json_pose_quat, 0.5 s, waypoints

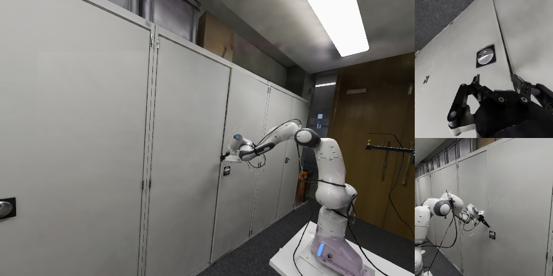R 750 73 551, 59 -32 -74, 49 87 1, 88. Camera -140 973 867, 80 -59 -9, -58 -81 9
{"arm": {"position": [0.750, 0.073, 0.551], "rotation": [0.348, 0.237, 0.903, -0.086], "gripper": 0.088}}

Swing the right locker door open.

{"arm": {"position": [0.698, 0.064, 0.552], "rotation": [0.343, 0.268, 0.895, -0.102]}}
